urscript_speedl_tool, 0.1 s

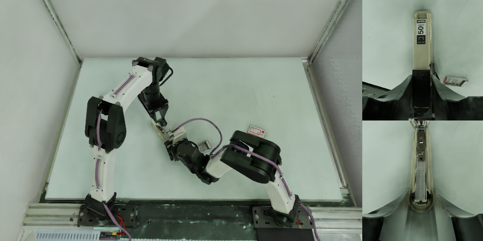R -66 952 464, -54 33 77, 82 0 58, 38. L -115 865 536, -6 100 -2, 85 6 53, 28. Camera 973, -2 86 52, 100 3 0

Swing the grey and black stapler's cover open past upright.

speedl(in_tool([0.000, 0.000, 0.000, 0.00, 0.00, 0.00]), a=5) # right
rq_move(255) # right
speedl(in_tool([0.048, -0.001, 0.019, -0.01, 0.11, 0.01]), a=5) # left
rq_move(186) # left
